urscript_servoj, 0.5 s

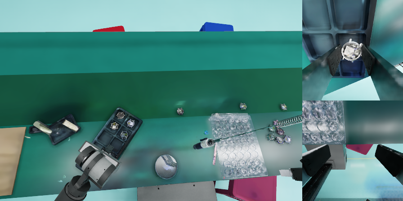R joints 134 -68 62 114 56 -137 -125, 286 -411 129, -3 0 -100, -1 -100 0, 86. L joints -115 -69 125 -105 -33 111 -6, 401 393 45, 1 -1 -100, -57 -82 0, 36. Camera 373 240 821, 36 -8 -93, -7 -100 6
servoj([2.3452, -1.1941, 1.0772, 1.9934, 0.9836, -2.3949, -2.1886]) # right
rq_move(0) # right
servoj([-2.0087, -1.2081, 2.1844, -1.8260, -0.5793, 1.9405, -0.1093]) # left
rq_move(147) # left

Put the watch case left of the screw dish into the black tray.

servoj([-1.9950, -1.2056, 2.1861, -1.8082, -0.5682, 1.9136, -0.0980]) # left
rq_move(165) # left
